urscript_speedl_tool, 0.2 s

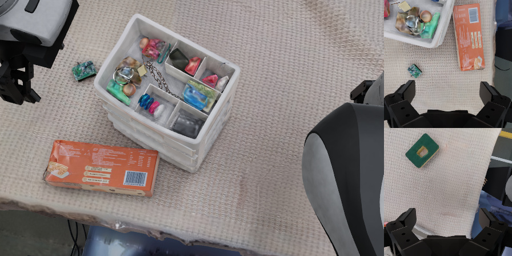R 230 555 151, 4 100 -1, -1 -1 -100, 85. L -222 558 282, 2 100 0, -28 0 -96, 85. Camera 854, 0 95 32, 100 0 0

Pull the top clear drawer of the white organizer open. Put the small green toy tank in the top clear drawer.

speedl(in_tool([-0.126, 0.064, 0.022, 0.07, 0.14, -0.45]), a=5) # right
rq_move(0) # right
speedl(in_tool([-0.022, -0.050, 0.062, -0.04, 0.08, 0.33]), a=5) # left
rq_move(0) # left
